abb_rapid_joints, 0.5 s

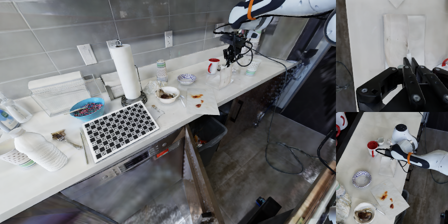R joints -11 45 -19 -63 20 114 56, 740 -284 145, 15 2 -99, 99 6 15, 9. Camera 243 468 451, 67 -37 -65, -52 -85 -5
MoveAbsJ [-10.8,44.6,-18.8,-63.3,19.9,113.8,55.6], vmax, fine, tool0;
g_MoveTo 8.6;

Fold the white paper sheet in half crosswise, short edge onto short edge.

MoveAbsJ [-12.9,53.5,-15.1,-57.9,24.7,126.3,53.9], vmax, fine, tool0;
g_MoveTo 0.4;
